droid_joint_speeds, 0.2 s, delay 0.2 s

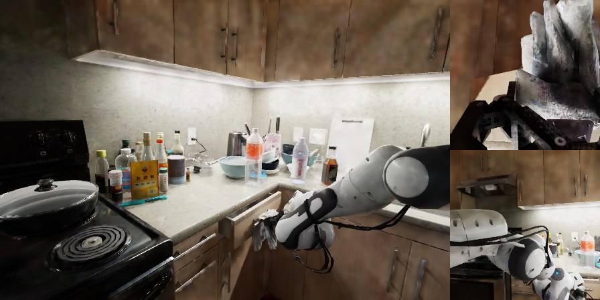R joints -25 79 7 -68 3 196 -10, 808 -323 -95, 72 -26 -64, 33 94 -1, 79. Camera 262 419 396, 76 -63 -18, -63 -77 3

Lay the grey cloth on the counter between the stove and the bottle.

[-0.09, -0.49, 0.04, -0.37, 0.00, -0.13, 0.00, 0.55]
